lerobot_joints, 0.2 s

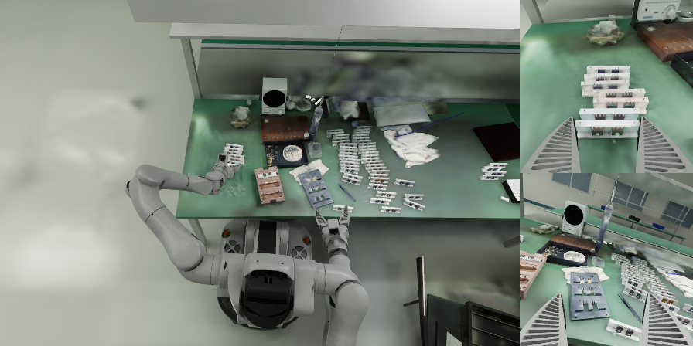R joints -154 7 5 -166 -20 -23 17, 365 -262 179, 93 -1 -37, 11 -95 30, 119. L joints -20 49 150 -112 -118 -17 35, 638 227 28, 71 -6 -70, -8 -100 0, 95. Camera -188 24 1378, 51 2 -86, 8 -100 2
{"right_j1.pos": -154.3, "right_j2.pos": 6.8, "right_j3.pos": 5.4, "right_j4.pos": -166.4, "right_j5.pos": -20.5, "right_j6.pos": -23.3, "right_j7.pos": 17.3, "right_grip.pos": 99, "left_j1.pos": -20.3, "left_j2.pos": 49.5, "left_j3.pos": 150.2, "left_j4.pos": -111.5, "left_j5.pos": -117.6, "left_j6.pos": -16.6, "left_j7.pos": 35.2, "left_grip.pos": 79}

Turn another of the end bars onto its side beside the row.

{"right_j1.pos": -154.3, "right_j2.pos": 6.8, "right_j3.pos": 5.4, "right_j4.pos": -166.4, "right_j5.pos": -20.5, "right_j6.pos": -23.3, "right_j7.pos": 17.3, "right_grip.pos": 99, "left_j1.pos": -20.7, "left_j2.pos": 49.9, "left_j3.pos": 150.3, "left_j4.pos": -112.3, "left_j5.pos": -117.5, "left_j6.pos": -16.0, "left_j7.pos": 35.6, "left_grip.pos": 76}
